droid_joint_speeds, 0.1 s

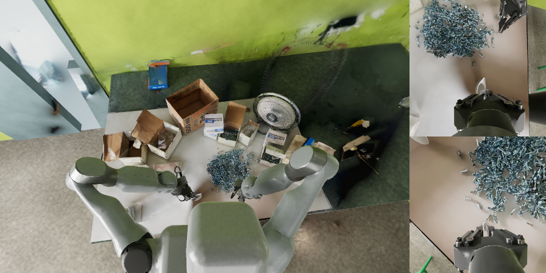R joints 60 61 -141 128 110 -19 14, 267 -227 19, 0 1 -100, 83 -56 -1, 13. L joints 133 50 -65 -123 -88 22 1, 270 45 72, -5 -48 -88, -93 -29 21, 2. Camera 42 9 1288, 45 -2 -89, -1 -100 1

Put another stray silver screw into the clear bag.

[-0.12, 0.05, 0.06, -0.04, 0.09, -0.01, 0.13, 0.84, 0.00, 0.00, 0.00, 0.00, 0.00, 0.00, 0.00, 1.00]
